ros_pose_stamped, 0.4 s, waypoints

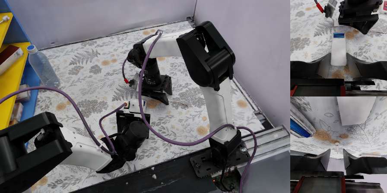R 286 -221 21, -15 -19 -97, 79 -61 0, 46. L 224 -74 24, 85 -40 -36, -42 -91 0, 54. Camera -137 3 702, 55 -17 -82, -31 -95 0
right_pose: {position: {x: 0.2861, y: -0.2207, z: 0.0213}, orientation: {x: 0.892, y: 0.436, z: -0.108, w: 0.051}}
right_gripper: {position: 0.0463}
left_pose: {position: {x: 0.2235, y: -0.0741, z: 0.0235}, orientation: {x: 0.804, y: -0.178, z: 0.553, w: 0.124}}
left_gripper: {position: 0.0544}

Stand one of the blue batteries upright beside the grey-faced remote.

right_pose: {position: {x: 0.2923, y: -0.1930, z: 0.0613}, orientation: {x: 0.877, y: 0.468, z: -0.096, w: 0.048}}
right_gripper: {position: 0.0464}
left_pose: {position: {x: 0.2264, y: -0.0709, z: 0.0219}, orientation: {x: 0.808, y: -0.177, z: 0.549, w: 0.118}}
left_gripper: {position: 0.0396}
